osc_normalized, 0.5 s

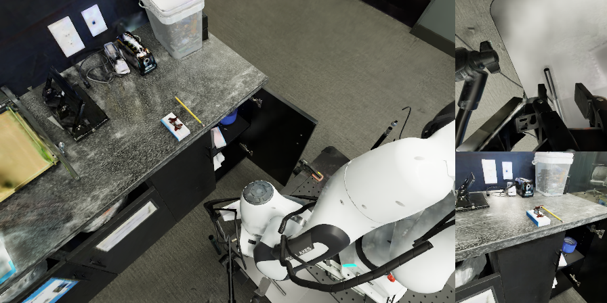R 221 256 372, -21 8 -98, -24 -97 -3, 36. Camera 173 422 1334, 35 -29 -89, -64 -77 0

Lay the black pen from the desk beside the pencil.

[-0.143, 0.045, -0.050, 0.031, 0.005, 0.204, 0.07]
